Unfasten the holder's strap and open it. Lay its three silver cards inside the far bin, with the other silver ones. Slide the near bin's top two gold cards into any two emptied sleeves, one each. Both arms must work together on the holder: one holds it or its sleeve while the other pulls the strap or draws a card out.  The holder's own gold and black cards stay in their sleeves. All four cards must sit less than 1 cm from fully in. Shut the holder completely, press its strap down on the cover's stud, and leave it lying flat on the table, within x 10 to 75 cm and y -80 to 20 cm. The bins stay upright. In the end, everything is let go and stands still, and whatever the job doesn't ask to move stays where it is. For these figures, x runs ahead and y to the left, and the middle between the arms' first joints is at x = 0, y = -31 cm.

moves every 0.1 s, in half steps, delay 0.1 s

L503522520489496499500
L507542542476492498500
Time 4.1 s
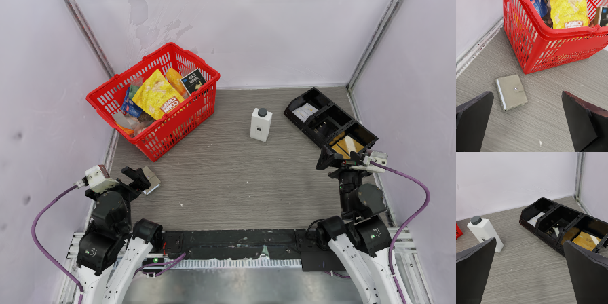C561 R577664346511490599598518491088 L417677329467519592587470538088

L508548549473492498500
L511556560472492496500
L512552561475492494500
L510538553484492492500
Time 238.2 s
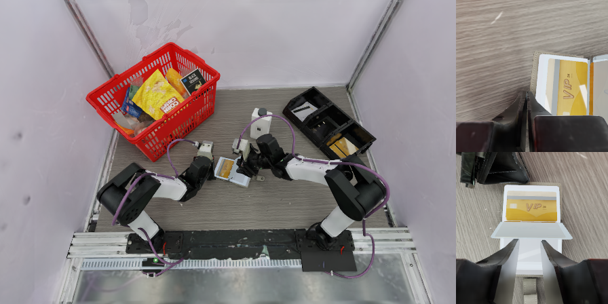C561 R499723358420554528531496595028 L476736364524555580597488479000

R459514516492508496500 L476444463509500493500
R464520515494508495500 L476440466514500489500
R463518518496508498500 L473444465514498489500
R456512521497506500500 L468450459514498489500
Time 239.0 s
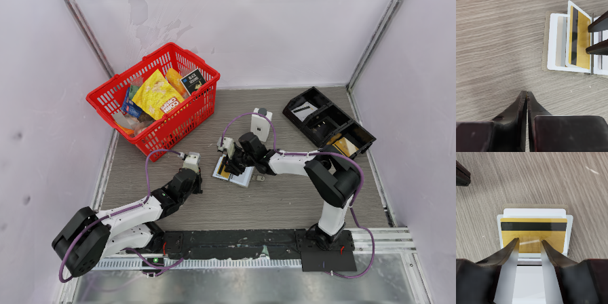C561 R489730360423559526532500595028 L466731348525558578597489478000

R534436504500504490506 L514462527519496488500
R559438495496502478507 L515460529520496487500
R564454491496500475505 L515460529520496487500
R573484489492502471506 L516460528520496487500
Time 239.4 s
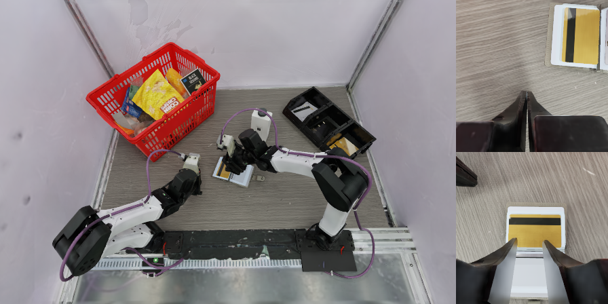C561 R492723359425562525531499595034 L466731348524558578597489478000

R572508485490500470505 L515464526517496487500
R566512487491500472500 L513470520514498489500
R555500493494500476500 L509476515511498491500
R538488501501500484500 L507484509506500495500
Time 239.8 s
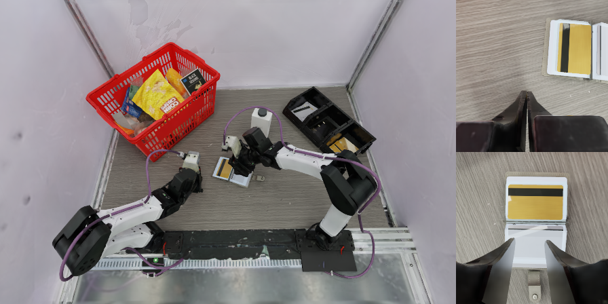C561 R502726356435574519530501595039 L467727351525552582597487479000

R525486506504502492500 L504490505
R517492509505502496500
R513498510
R513504510
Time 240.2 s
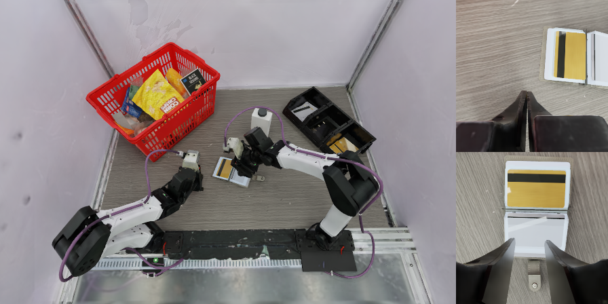C561 R504726355438576519530501596039 L468726352526550583597486479000

R513510507
R515516506
R513512507
R509506511
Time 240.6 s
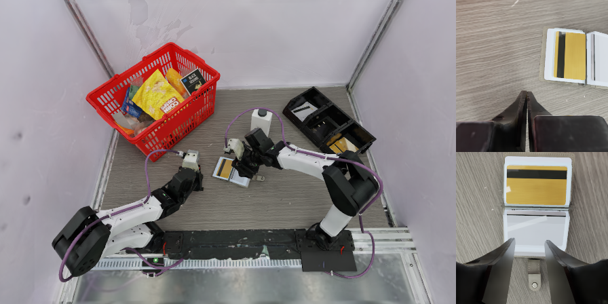C561 R505727355438576518530501596039 L468726352526550583597486479000

R505500514
R505500514
R507500512
R507500512
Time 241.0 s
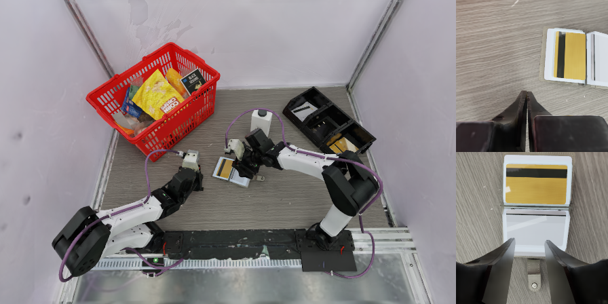C561 R505728355438576519530500596039 L468726352526550583597486479000

R507502509
R504502505
hold
hold
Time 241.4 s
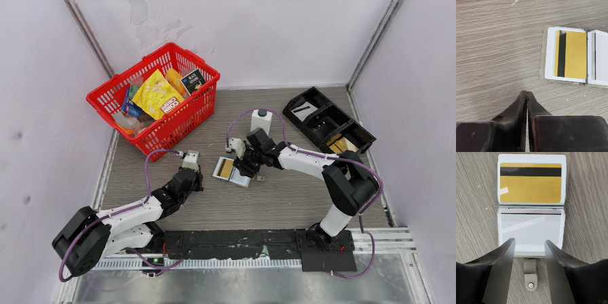C561 R506728356438576521531499595039 L468726351526550582597486479000

hold
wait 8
L520496510492504486500
L537494519483508475500
L554494527475512464500
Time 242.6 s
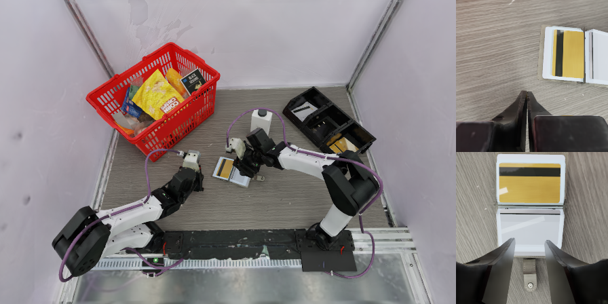C561 R506728356438576521531499595039 L470725352529551581596482476000

L558500529470514458500
L564500524468516452500
L570496522468518449500
L575488525470518448500
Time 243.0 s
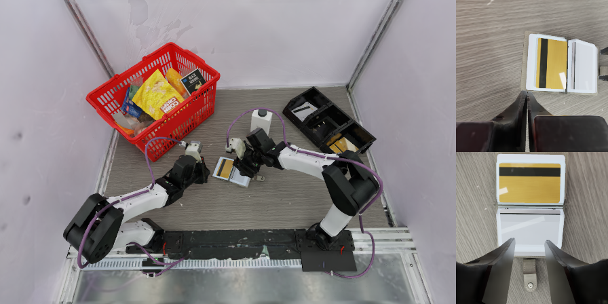C561 R506728356438576521531499595039 L477726357542557570590463477000

L576482527471518446500
R510510497 L575482525471518446500
R519522495 L570486522471518446500
R519530495 L565496518475516451514
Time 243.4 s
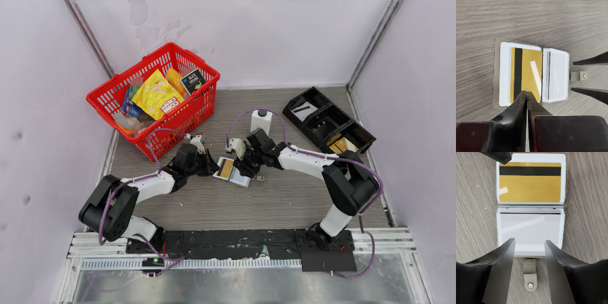C561 R507729356439576521531499595039 L485726361557557560579443478000

R511524504 L558504513480514457508
R500510510 L543502507487510467506
R496506511504500505500 L533500507492508473500
R499510508 L527498509496504478505
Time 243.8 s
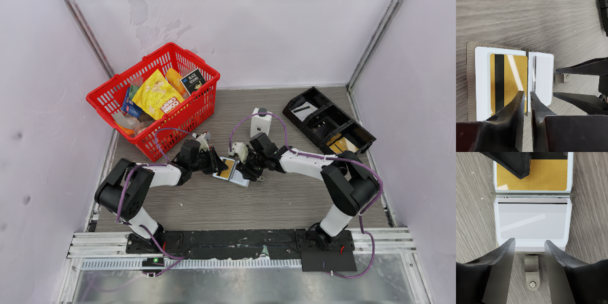C561 R509732355439576521531499595039 L493729362570553549567428482004

R504512505 L523502510497504480506
R504512505 L517506509497502482505
R504512505 L516506508496502485500
R505514504 L511500507499502488500
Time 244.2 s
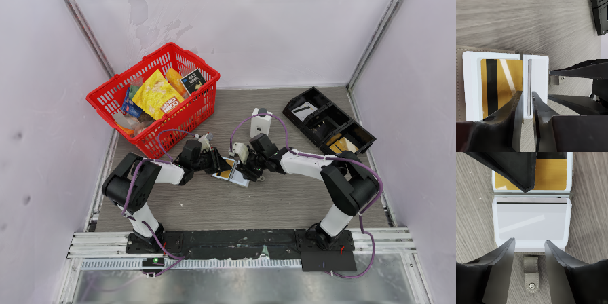C561 R509733355439576522531498595039 L496730363573550547563424482010

R507518502 L508496507500500490500
R508520501 L505494506501500492500
R505514504 L504496505499500493500
R501510504
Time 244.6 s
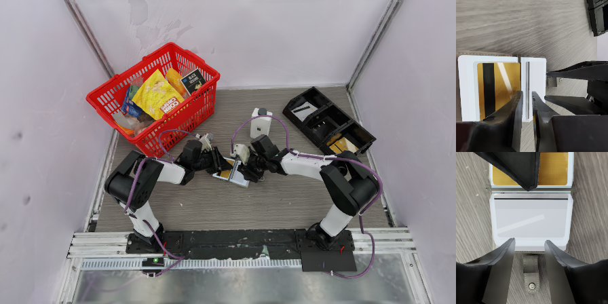C561 R510735355439576522532498595039 L497730363574548547561423482010

R500510503
R500510503
R500510503
R500508503 L497498502
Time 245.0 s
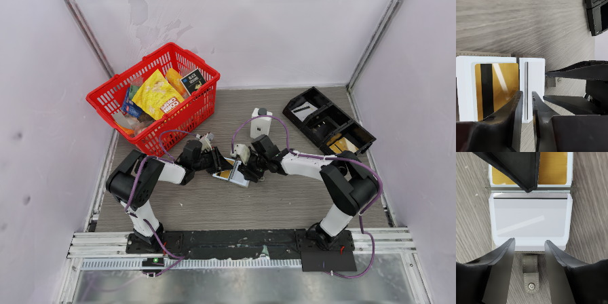C561 R510735355439576522532498595039 L497730363575547546560422483010

R500508503
R500508503
R500508500
R500508500
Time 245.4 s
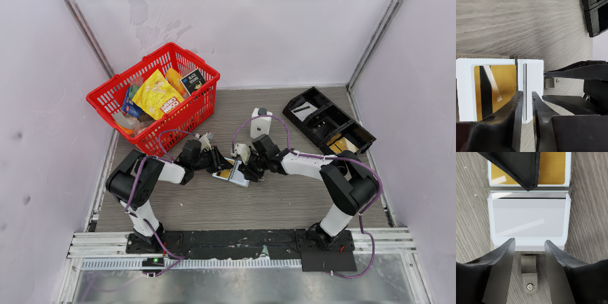C561 R511735355438575522532498595039 L497730364576546546559421482010

R499508498
R500508497
R500506497
R500506497
